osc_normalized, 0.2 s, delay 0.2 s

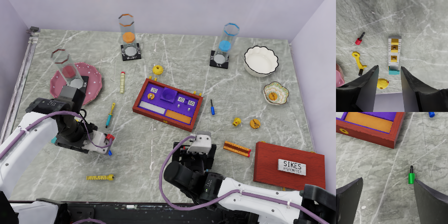R 225 -99 60, 89 -3 -46, -4 -100 0, 75. L 240 286 81, 1 -4 -100, -97 24 -2, 34. Camera 11 12 851, 40 -4 -92, 1 -100 5

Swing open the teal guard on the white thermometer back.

[0.000, 0.000, 0.000, 0.000, 0.000, 0.000, -0.70, 0.000, 0.000, 0.000, 0.000, 0.006, -0.001, 0.22]
